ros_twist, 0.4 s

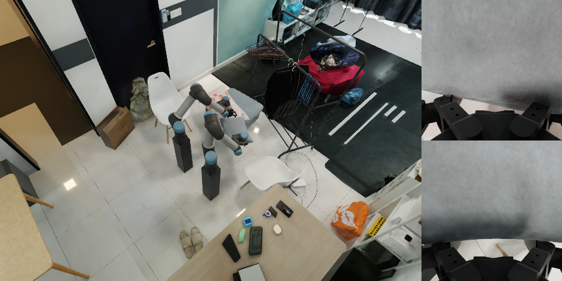R 405 -260 625, 14 21 -97, 83 -56 0, 85. L 636 95 563, -4 -51 -86, -87 44 -22, 85. Camera -817 -1176 2728, 39 45 -80, 75 -66 0

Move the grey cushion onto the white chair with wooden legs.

right_twist: {linear: {x: -0.008, y: -0.040, z: -0.003}, angular: {x: -0.01, y: -0.01, z: -0.03}}
right_gripper: {position: 0.085}
left_twist: {linear: {x: 0.004, y: -0.048, z: -0.006}, angular: {x: 0.01, y: 0.00, z: -0.03}}
left_gripper: {position: 0.085}
